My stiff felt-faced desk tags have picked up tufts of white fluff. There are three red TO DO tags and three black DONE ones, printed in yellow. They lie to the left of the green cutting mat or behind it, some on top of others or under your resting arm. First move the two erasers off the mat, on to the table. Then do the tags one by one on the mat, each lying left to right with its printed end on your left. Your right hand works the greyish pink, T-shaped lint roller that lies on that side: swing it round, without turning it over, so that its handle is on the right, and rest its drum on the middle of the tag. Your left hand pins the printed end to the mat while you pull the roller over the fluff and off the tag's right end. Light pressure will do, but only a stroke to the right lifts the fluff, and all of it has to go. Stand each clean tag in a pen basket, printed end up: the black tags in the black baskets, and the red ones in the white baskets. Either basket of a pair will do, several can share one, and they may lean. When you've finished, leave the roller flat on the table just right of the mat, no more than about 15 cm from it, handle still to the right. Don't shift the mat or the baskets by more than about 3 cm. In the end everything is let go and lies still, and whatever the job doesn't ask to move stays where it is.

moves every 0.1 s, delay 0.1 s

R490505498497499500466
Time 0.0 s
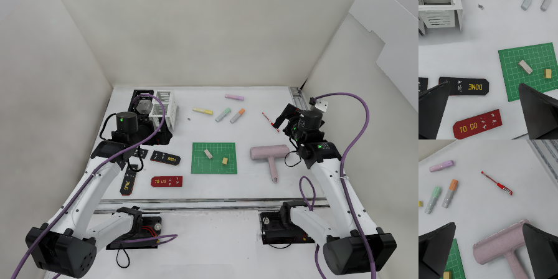C558 R582654366519545587590529466088 L454660357531558575595476480089

R479511497494499500466
R467517495490498499475
R463520494488500499500
R466517493488503499500
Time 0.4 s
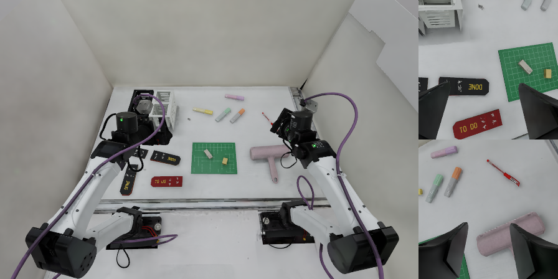C558 R576658365514549586591527470055 L454660357531558575595476480089

R469512494489505499500
R469510494490505499500
R468512494490505499500
R468514493490505498500
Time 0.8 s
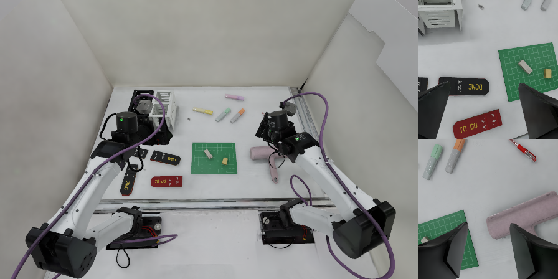C558 R562665363511562578593521470055 L454660357531558575595476480089

R467514493489505498500
R467513494490505498500
R468515494490505498500
R469518494490505498500
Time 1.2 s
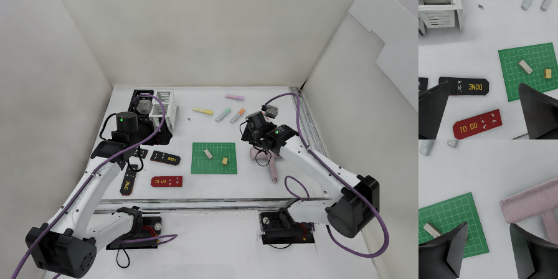C558 R548673360511573568594514469055 L454660357531558575595476480089

R470520494489504498500
R470522495489503498500
R471524494489503498500
R470526493489502499500
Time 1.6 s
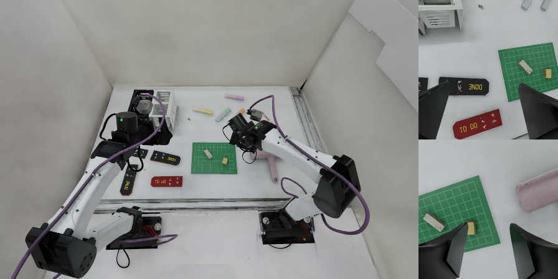C558 R538682358513581558594508467055 L454660357531558575595476480089

R479517494492502500500
R481516495492501501500
R484513496493501501500
R482514497493500501500
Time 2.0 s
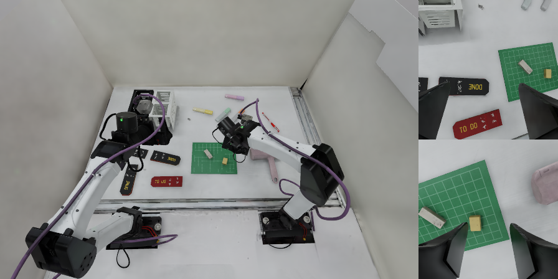C558 R531690357514586549594504467055 L454660357531558575595476480089

R483515496493500500500
R487509496495500500500
R489505497497501500500
R490503498497501500500
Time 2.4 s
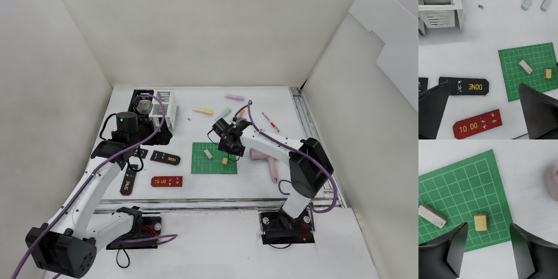C558 R528695356514589544594502467055 L454660357531558575595476480089

R490504498
R491505498497500499500
R492505497497500499500
R491504497497500500500
